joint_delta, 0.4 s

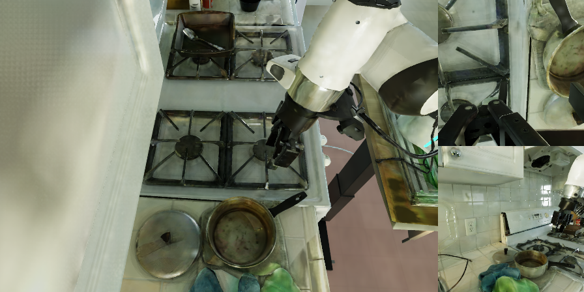R joints 8 -2 17 -137 4 152 26, 509 240 181, 25 16 -96, 3 99 17, 64. Camera 603 561 715, 3 -53 -85, -100 -5 -1

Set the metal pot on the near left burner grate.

R517608498563418537569481
